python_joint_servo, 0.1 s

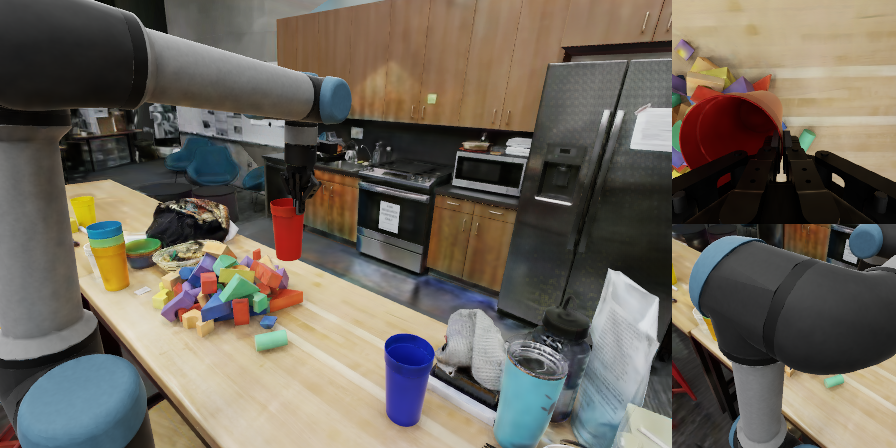R joints -190 -86 92 -96 -87 5, 540 55 318, 1 5 -100, -26 -96 -5, 3. Camera -145 -393 562, 84 42 -33, 46 -89 2
arm.servo_j([-3.314, -1.494, 1.597, -1.673, -1.519, 0.092])
arm.gripper.move(0.003)

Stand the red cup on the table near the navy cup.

arm.servo_j([-3.585, -1.646, 1.860, -1.791, -1.515, 0.100])
arm.gripper.move(0.000)
